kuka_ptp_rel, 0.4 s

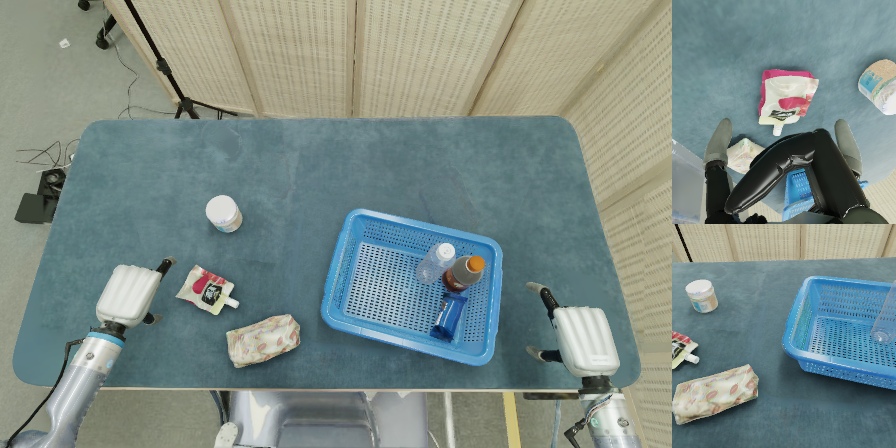R joints 6 -66 2 -94 -83 80 -13, 336 -390 149, 30 58 -76, 92 3 39, 103, tips -41 70 135, -47 164 138, -44 86 82, -52 85 64, -65 83 51. L joints -23 -67 -4 -103 70 66 38, 376 335 107, 18 -41 -90, 95 -18 27, 102, tips 34 65 136, 48 157 141, 48 82 96, 54 78 73, 64 80 57. Camera 238 -27 846, 37 2 -93, 3 -100 0

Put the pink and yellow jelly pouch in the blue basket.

L: PTP_REL {A1 -15.54, A2 0.59, A3 0.73, A4 -0.06, A5 -16.59, A6 -15.24, A7 12.06}
